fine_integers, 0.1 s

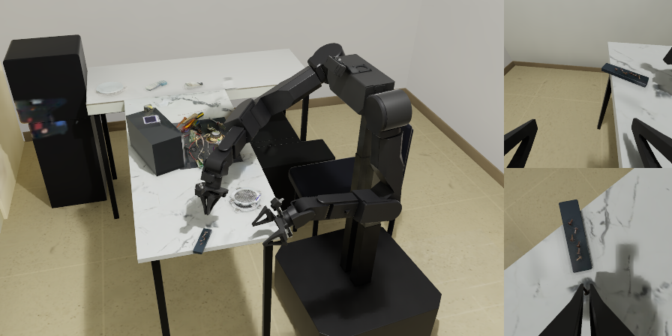R 586 68 78, 32 29 -90, 70 -71 2, 6. L 449 233 75, 94 0 -35, 1 -100 2, 99. Camera 905 1429 1213, -28 -78 -56, -94 34 0
58609,6801,7823,-27060,-11150,-6223,623,44925,23321,7463,25698,314,17792,9889

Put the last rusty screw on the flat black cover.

59665,7673,6521,-27259,-10308,-6657,0,44875,23520,7398,25691,314,17801,9889
